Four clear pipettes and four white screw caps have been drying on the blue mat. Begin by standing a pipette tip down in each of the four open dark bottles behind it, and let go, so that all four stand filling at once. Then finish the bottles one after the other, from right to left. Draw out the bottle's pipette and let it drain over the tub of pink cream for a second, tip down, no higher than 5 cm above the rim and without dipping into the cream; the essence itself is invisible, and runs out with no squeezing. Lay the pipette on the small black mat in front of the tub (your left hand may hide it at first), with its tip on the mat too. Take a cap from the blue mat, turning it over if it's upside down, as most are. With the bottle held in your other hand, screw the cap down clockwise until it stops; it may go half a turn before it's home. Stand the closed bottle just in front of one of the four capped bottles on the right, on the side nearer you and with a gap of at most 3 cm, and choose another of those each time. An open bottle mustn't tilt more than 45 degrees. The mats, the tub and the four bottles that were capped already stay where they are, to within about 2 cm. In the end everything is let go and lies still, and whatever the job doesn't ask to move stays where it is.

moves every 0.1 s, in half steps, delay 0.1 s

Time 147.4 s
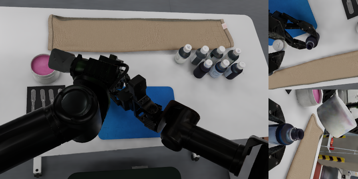C565 R506703350441537572577500563048e603634258 L516669333526587543521452585027e441609246

R500480500500500500483
R525468499507500495490 L516502499500498498490
R546458495514500493490 L533504496498494498490
R584470486523500488490 L578506487497490495490
R607484476530500483490e601494485 L609506483496488491490
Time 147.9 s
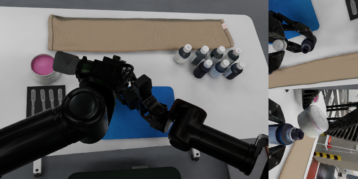C565 R512696350443534575577492563048e613634258 L520670333524587544516452586027e445612249

R624498474531500480490e600488479 L628512481494490489490
R624496474533498478490 L621516487496488491490
R621494477531500480490 L591528496497492495490e588544519
R615498474528500481490 L562536504496496497490e565536503
R581498481519500487490 L527538505
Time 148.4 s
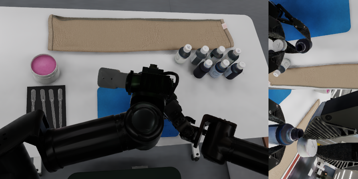C565 R542692345447520583573461556048e635631253 L546673331526586544505454588027e465622257

R554504486510502492490 L513526507
R520496494507500497490 L503514505
R507500495 L502506500
hold
hold
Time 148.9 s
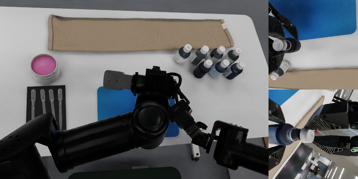C565 R551692343448516584571453553048e641629251 L549678332526587543504455589027e470625257

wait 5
L500502502
L499506504
L501512506
L504518509
L505516507505516507490
L503514507509532516490
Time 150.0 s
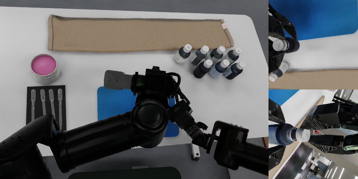C565 R551692343448516584571453552048e641629251 L549680334526587543506454589027e469625257

L497508505518560530490
L495502503524580542490
R496498499 L491500504528588546490
L491500504528590546490e465440532
L493500505528590546490e479444533
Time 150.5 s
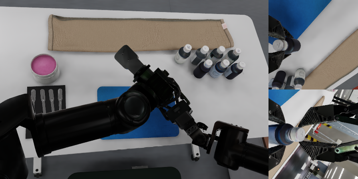C565 R551692342448516584571453553048e641629251 L550682334527586543569452554027e461613264

R504502503 L493500503528590546490
R504502503 L493500503527590548490
R504500503 L491500502527590548490
R505500505 L493500505527590548490
R505500503 L491500502527590548490e527444540
